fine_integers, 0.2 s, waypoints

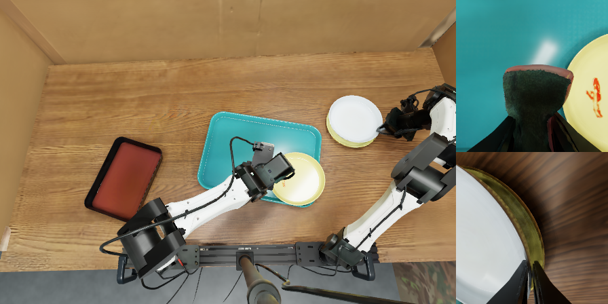R 393 -475 52, 20 28 -94, -52 -78 -35, 3. L 254 -44 92, 47 -11 -87, -25 -97 -1, 30. Camera 35 26 891, 33 3 -94, -2 -100 -4
39320,-47548,5243,-26801,8159,-1519,302,25441,-4428,9157,29673,-3795,7682,3008

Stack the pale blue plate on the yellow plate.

38683,-47447,3821,-26939,8235,-1185,0,25528,-4419,9121,29641,-3827,7660,2736
